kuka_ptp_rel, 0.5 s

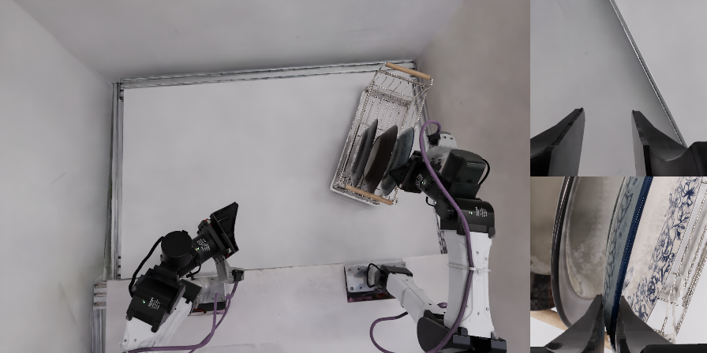R joints -11 73 74 -52 -15 8, 315 -316 260, 62 12 -77, -15 -95 -27, 7. L joints -28 49 59 -44 28 108, 234 135 324, 43 -74 -51, -27 43 -86, 31. Camera 194 55 1031, 17 -1 -98, -7 -100 0

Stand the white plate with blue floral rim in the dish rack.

R: PTP_REL {A1 -0.07, A2 -2.06, A3 -4.11, A4 2.04, A5 -0.07, A6 -0.06}
R: GRIP(0.0)
L: GRIP(31.0)
